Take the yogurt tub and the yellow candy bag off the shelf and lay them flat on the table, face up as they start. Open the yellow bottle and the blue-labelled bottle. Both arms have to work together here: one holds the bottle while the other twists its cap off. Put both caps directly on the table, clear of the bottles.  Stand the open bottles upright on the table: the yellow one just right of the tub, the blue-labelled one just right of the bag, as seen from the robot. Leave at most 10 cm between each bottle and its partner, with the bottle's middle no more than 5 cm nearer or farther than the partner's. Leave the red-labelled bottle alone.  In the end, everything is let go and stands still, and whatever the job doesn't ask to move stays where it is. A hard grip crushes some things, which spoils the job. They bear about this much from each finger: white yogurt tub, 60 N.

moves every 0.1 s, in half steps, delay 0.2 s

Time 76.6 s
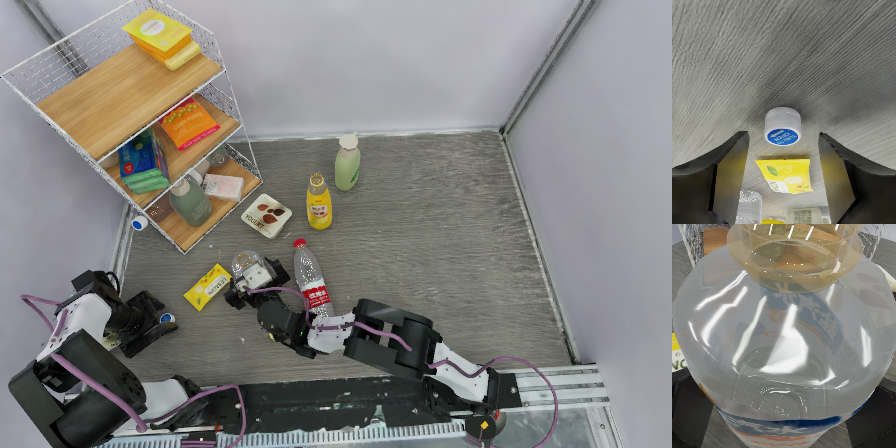C564 R442713328444507583583497556087 L391730300500600501435499576059

R540468452496506500500 L519440477490500494500
R545468432494504498500 L511412486496500498500
R545466422494502498500 L504396492
R539476438496502496500 L502410498502500502500
R532490457496502494500 L502434496500500502500
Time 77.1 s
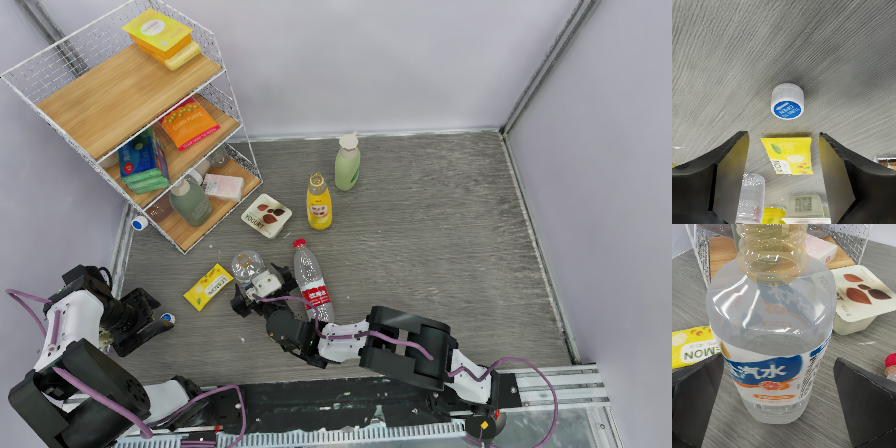C564 R449706319444506582582500557087 L391719300500600500434500576059

R519506481496504492500 L509468488
R514518493497504488500 L511484488
R510520496499504488500 L508492490
R508520496499502488500 L504494492
R508516496498502490500 L502494496
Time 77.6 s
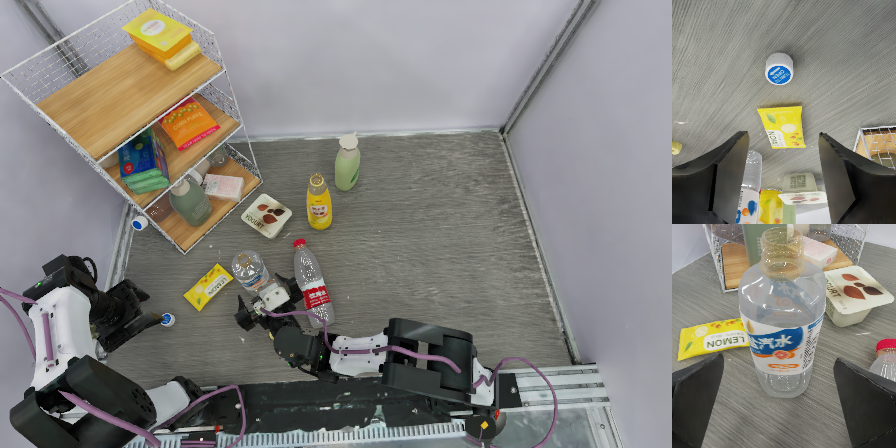C564 R452702314443506582582501557087 L391711300500600500434500575059

R506516496498502490500 L502494496
R506514496498502492500 L502494498
R504508496 L502496498
R502504498
hold
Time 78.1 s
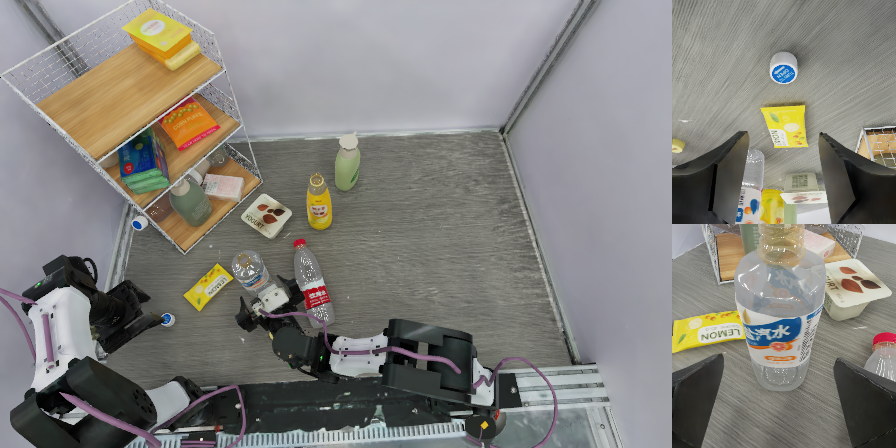C564 R453704314444509583583498556087 L391710300500600500434500575059

hold
hold
hold
hold
hold
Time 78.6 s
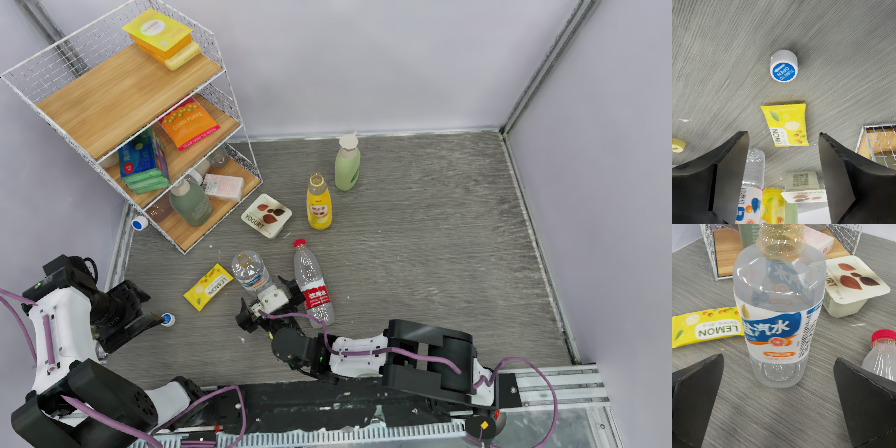C564 R453705313445510583583498556087 L391710300500600500434500576059

hold
hold
hold
hold
hold
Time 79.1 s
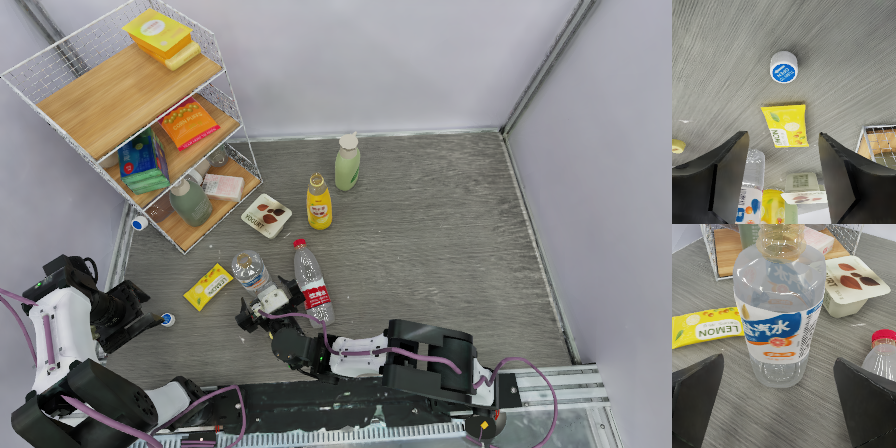C564 R453705313445510583583498556087 L391710300499600500434500576059

hold
hold
hold
hold
hold
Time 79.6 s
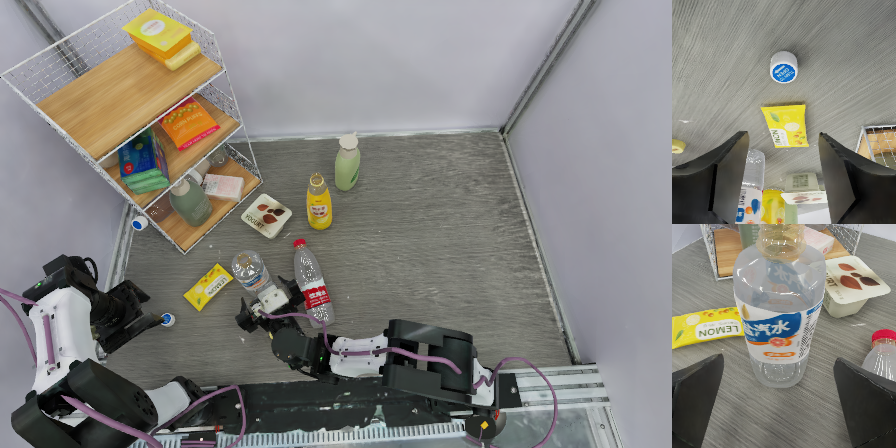C564 R453705313445510583583498556087 L391710300499600500434500576059

done
